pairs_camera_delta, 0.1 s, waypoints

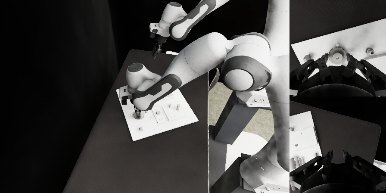R 60 -279 1228, -31 64 71, -5 -75 66, 33. L -38 90 1058, 1 66 75, -7 -75 66, 59. Camera 890, 0 -66 -75

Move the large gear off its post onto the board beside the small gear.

R: position x=+1 y=-1 z=+0 rotation rx=-0.2 ry=-0.1 rz=+0.0 grip=-1 | L: position x=+4 y=-3 z=-4 rotation rx=+0.1 ry=-0.1 rz=-0.1 grip=+1
